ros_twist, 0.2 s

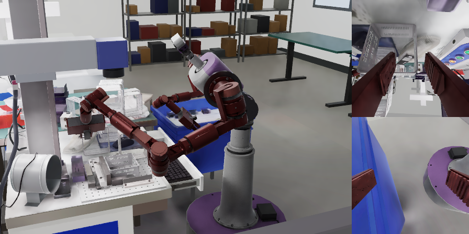R 158 -411 -83, -73 2 -69, 7 100 -4, 92. L 769 151 137, 14 -70 -70, 98 22 -2, 37. Base. Camera 505 1869 841, -8 -94 -34, -100 9 0

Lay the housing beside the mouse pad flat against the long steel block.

right_twist: {linear: {x: 0.000, y: 0.000, z: 0.000}, angular: {x: 0.00, y: 0.00, z: 0.00}}
right_gripper: {position: 0.092}
left_twist: {linear: {x: 0.112, y: -0.117, z: 0.025}, angular: {x: -0.01, y: -0.04, z: -0.02}}
left_gripper: {position: 0.037}
cmd_vel: {linear: {x: 0.000, y: 0.000}, angular: {z: -0.01}}
